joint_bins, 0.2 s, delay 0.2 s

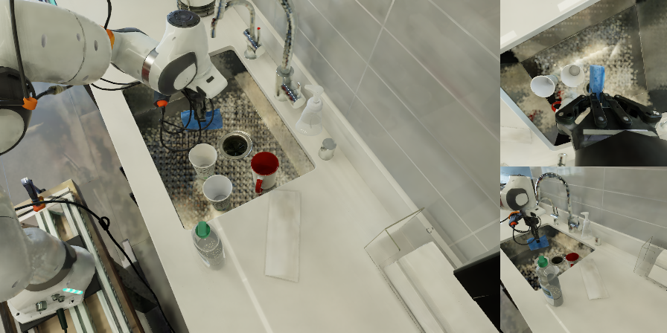R joints 3 12 17 -127 -6 139 52, 513 185 53, -1 0 -100, 45 89 0, 11. Camera 314 -414 895, 24 40 -88, 86 -52 0

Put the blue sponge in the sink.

135 136 130 128 120 135 129 1
